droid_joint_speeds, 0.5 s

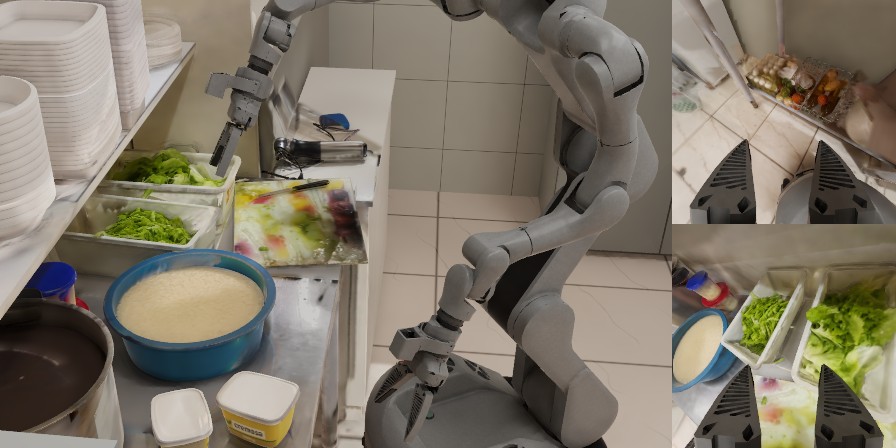R joints 20 -79 -76 -103 134 -39 -39, 622 -318 173, 50 17 -85, -15 -95 -27, 119. L joints 67 0 -1 -101 0 55 1, 436 241 -191, 48 2 -88, 2 -100 -1, 119. Base. Camera 1091 1435 1101, -34 -78 -52, -92 40 0

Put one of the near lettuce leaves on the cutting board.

[0.58, 0.02, -0.72, -0.07, 0.28, 0.45, -0.47, 0.01, 0.00, 0.00, 0.00, 0.00, 0.00, 0.00, 0.00, 0.01, 0.000, 0.000, 0.000]
